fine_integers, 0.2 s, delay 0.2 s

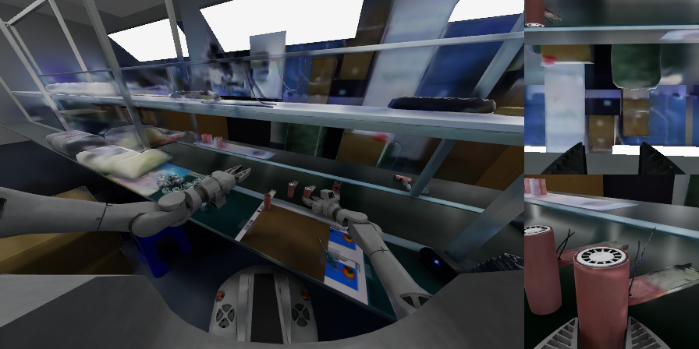R 463 -267 17, 89 29 -34, 31 -95 -1, 37. L 376 94 258, 85 -53 -4, 53 85 0, 44. Base. Camera -237 22 584, 87 -2 -50, -1 -100 1
46307,-26658,1743,-24033,-3708,-16841,3656,37577,9436,25841,4500,15642,-4326,4442,0,0,0

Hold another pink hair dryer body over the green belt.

46286,-26663,1586,-24053,-3705,-16810,5172,37611,9465,25838,4501,15655,-4326,4603,-10,19,-1
